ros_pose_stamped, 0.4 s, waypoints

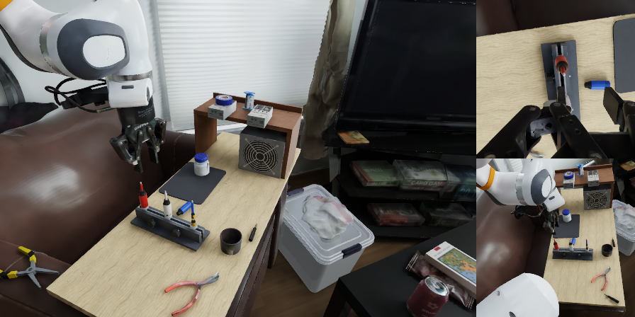R 475 -9 395, 2 -1 -100, 98 -17 2, 45. Camera 45 -392 744, 81 29 -52, 36 -93 4
pose: {position: {x: 0.4751, y: -0.0087, z: 0.3949}, orientation: {x: 0.766, y: 0.643, z: 0.006, w: 0.009}}
gripper: {position: 0.0454}

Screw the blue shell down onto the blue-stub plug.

pose: {position: {x: 0.4968, y: -0.0430, z: 0.3875}, orientation: {x: 0.568, y: 0.822, z: -0.002, w: 0.033}}
